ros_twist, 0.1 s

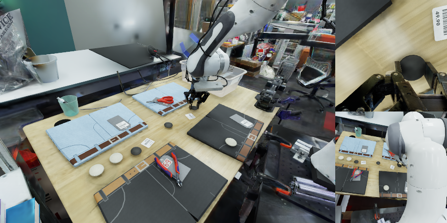R 570 -118 14, 0 0 -100, 68 73 0, 38. Camera 308 608 481, 42 -71 -56, -83 -55 7

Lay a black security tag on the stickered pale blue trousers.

twist: {linear: {x: 0.007, y: 0.009, z: 0.101}, angular: {x: 0.00, y: 0.00, z: 0.00}}
gripper: {position: 0.000}
